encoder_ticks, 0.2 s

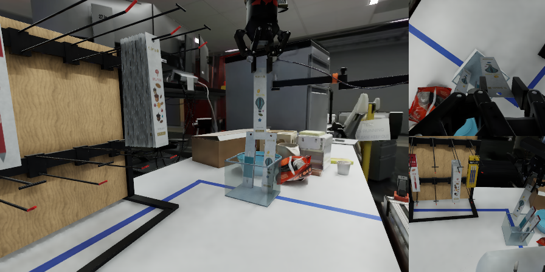R joints -9 -28 -13 -138 -1 105 35, 360 -132 364, -5 12 -99, 81 58 3, 33. Camera 191 398 267, 54 -83 -13, -84 -54 -2
1950,1725,1902,484,2038,3247,2443,33

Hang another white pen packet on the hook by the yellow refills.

1987,1645,1940,443,2004,3212,2375,0
